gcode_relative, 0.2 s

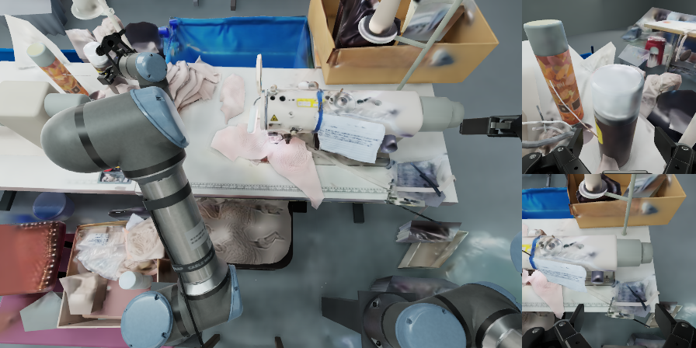R 377 -360 427, 49 0 -87, 1 -100 0, 88. L 760 602 139, 44 74 -50, 86 -51 0, 87. Camera 75 52 911, 37 2 -93, 4 -100 -1

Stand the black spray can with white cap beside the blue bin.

T2 G91 G1 X7.0 Y11.5 Z-7.8 A0.0 B0.0 C0.0 S87.4
